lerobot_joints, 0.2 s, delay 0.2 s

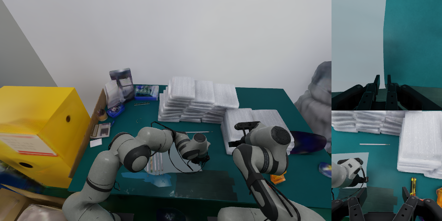R joints -2 -58 -7 -162 -2 129 -13, 363 -387 375, 45 2 -89, 9 -100 3, 75. L joints -29 45 -27 -100 24 146 -76, 402 -231 42, 3 -17 -99, 14 -98 17, 19. Camera -120 -9 1153, 69 4 -72, 4 -100 -1
{"right_j1.pos": -2.0, "right_j2.pos": -58.3, "right_j3.pos": -7.4, "right_j4.pos": -161.6, "right_j5.pos": -1.8, "right_j6.pos": 129.1, "right_j7.pos": -13.3, "right_grip.pos": 85, "left_j1.pos": -28.7, "left_j2.pos": 44.5, "left_j3.pos": -26.9, "left_j4.pos": -99.5, "left_j5.pos": 23.6, "left_j6.pos": 145.9, "left_j7.pos": -75.7, "left_grip.pos": 22}

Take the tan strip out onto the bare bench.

{"right_j1.pos": 4.2, "right_j2.pos": -43.9, "right_j3.pos": -10.6, "right_j4.pos": -159.2, "right_j5.pos": -2.4, "right_j6.pos": 138.5, "right_j7.pos": -21.7, "right_grip.pos": 30, "left_j1.pos": -22.6, "left_j2.pos": 37.3, "left_j3.pos": -28.2, "left_j4.pos": -109.8, "left_j5.pos": 22.0, "left_j6.pos": 148.2, "left_j7.pos": -72.3, "left_grip.pos": 21}
